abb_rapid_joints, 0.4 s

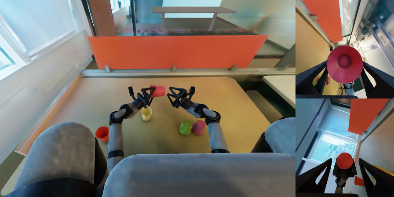R joints 17 7 10 -111 76 55 -26, 535 -72 251, 64 74 21, 32 -1 -95, 74. L joints 19 0 5 -113 69 55 -25, 535 24 253, 63 -74 21, -32 0 95, 74. Torso joints 698. Base. Camera 64 61 683, 70 -1 -72, -1 -100 0
T_ROB_R: MoveAbsJ [16.8,6.9,9.8,-111.4,76.0,55.1,-26.0], vmax, fine, tool0;
T_ROB_R: g_MoveTo 74.5;
T_ROB_L: MoveAbsJ [19.1,-0.3,5.3,-113.3,68.8,54.7,-24.6], vmax, fine, tool0;
T_ROB_L: g_MoveTo 74.3;
Set_torso [698.4];
Set_base [0.0,0.0,0.0];

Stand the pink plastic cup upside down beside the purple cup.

T_ROB_R: g_MoveTo 75.6;
T_ROB_L: g_MoveTo 68.7;
Set_base [-17.3,-9.1,0.0];
